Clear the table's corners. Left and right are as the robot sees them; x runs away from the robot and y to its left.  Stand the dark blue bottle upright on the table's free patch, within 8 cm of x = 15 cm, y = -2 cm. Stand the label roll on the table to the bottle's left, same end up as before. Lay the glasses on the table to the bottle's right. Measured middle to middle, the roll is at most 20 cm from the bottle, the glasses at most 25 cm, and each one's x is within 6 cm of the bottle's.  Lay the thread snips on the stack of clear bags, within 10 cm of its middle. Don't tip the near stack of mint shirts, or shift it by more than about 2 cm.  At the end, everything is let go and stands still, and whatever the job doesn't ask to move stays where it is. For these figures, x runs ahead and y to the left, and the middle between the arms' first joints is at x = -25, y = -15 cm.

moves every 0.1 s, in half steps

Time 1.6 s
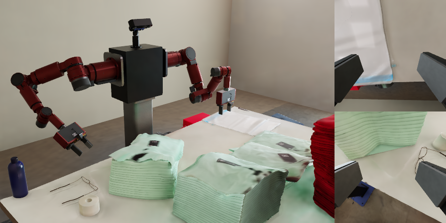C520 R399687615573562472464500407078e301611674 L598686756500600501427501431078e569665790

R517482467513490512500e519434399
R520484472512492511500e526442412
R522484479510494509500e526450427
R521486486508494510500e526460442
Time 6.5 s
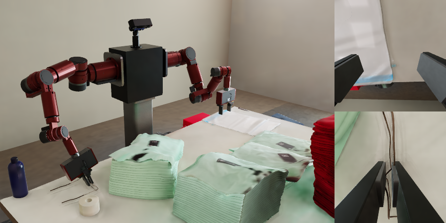C520 R411712577533594502429527434007e358591608 L598686756500600501427501431078e569665790

R500500500500500500495
R500500500500500500495
R500500500500500500505
R497452506
R496406513
R498386511
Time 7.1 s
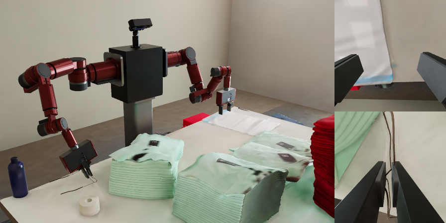C520 R410700579533594503429527435007e354584612 L598686756500600501427501431078e569665790

R498386517
R497386519
R497386519
R498386520
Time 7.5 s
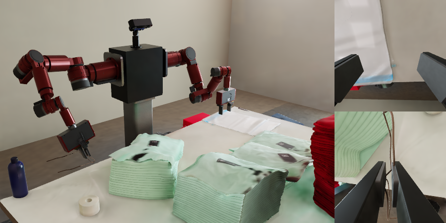C520 R408677585532595504429527435007e345571621 L598686756500600501427501431078e569665790

R498388520
R497388519
R495388520
R497388521
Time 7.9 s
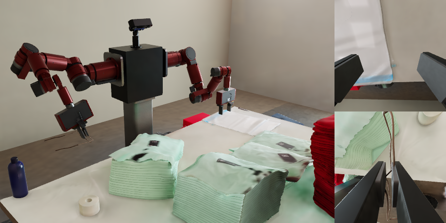C520 R406654590533594504429527435007e336565631 L598686756500600501427501431078e569665790

R498388523
R509394535497504497500
R518400546497508497500
R531414561499516499500
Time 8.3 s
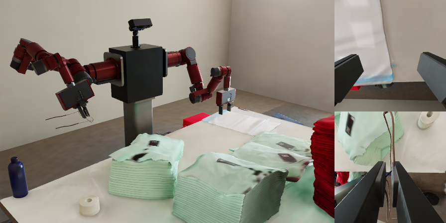C520 R409633599534594502426528439007e332560640 L598686756500600501427501431078e569665790

R543428569499524499500
R525460541499512499500
R506488511
hold
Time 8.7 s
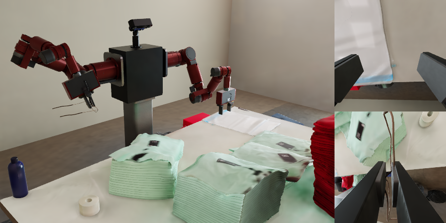C520 R413626606534594498421528445007e332556644 L598686756500600501427501431078e569665790

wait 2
R501500499499498501500e506496500
R507496498495490506500e518486498
R520494499489478512500e538472494
R531494501484466518500e560460490
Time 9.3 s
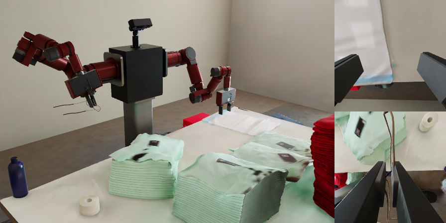C520 R415625606531595497425522437007e336553644 L598686756500600501427501431078e569665790

R544498505484454523500e580454486
R560502514484444526500e601454481
R576510526486434528500e618458480
R591522540487426529500e635468482
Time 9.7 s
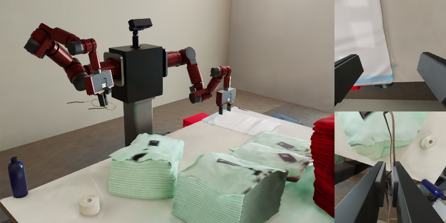C520 R430625610513599494462500407007e360543640 L598686756500600501427501431078e569665790

R603538559493418529500e649480482
R609552583498410528500e658496484
R610564605505408527500e662514488
R604574627512406525500e661530495
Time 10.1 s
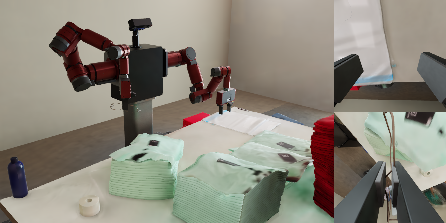C520 R450634626498600497520497402007e388542637 L598686756500600501427501431078e569665790

R593580647518404522500e654546503
R578580663523408516500e644556512
R560576671529414513500e628562519
R542566671530420511500e613566524
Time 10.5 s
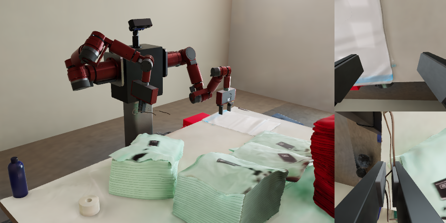C520 R467650658485599507577516439007e417553639 L598686756500600501427501431078e569665790

R526552664531428507500e595564527
R513538649530440503500e575556528
R503526624526454502500e558546526
R499516594520466502500e542536522
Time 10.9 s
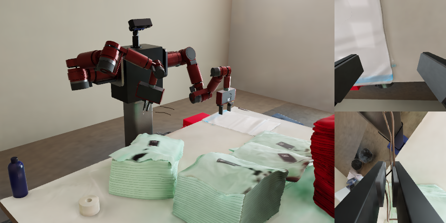C520 R470658689476595519595527483007e434564645 L598686756500600501427501431078e569665790

R497508554511480502500e525522514
R498504523504492501500e510510507
R500502506
hold
